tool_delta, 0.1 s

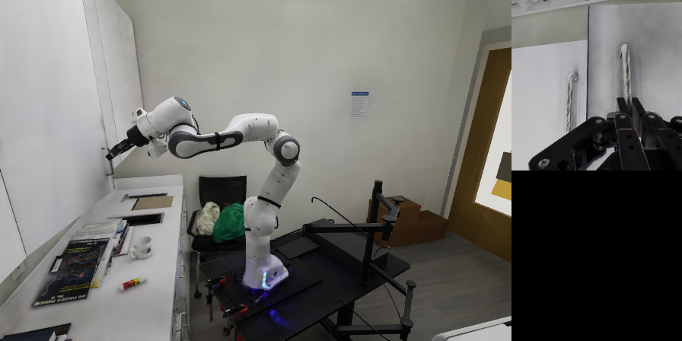R -539 231 927, -83 56 -1, 1 0 -100, 9. Camera 857, 0 29 96, 100 0 0

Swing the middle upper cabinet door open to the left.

R558516417506500504491
